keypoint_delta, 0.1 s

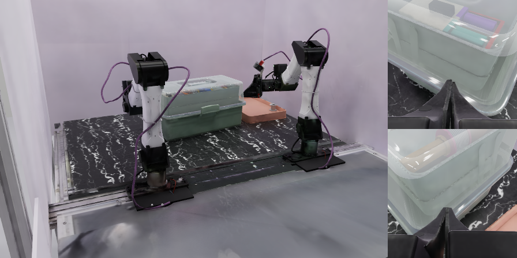R 237 433 1546, -96 11 24, 24 -2 97, 0. L -152 434 1344, 49 12 86, 87 3 -49, 0. Camera 583, 0 37 93, 100 0 0

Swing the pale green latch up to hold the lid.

R518506512498501489496502489 L483502486515499489517500492
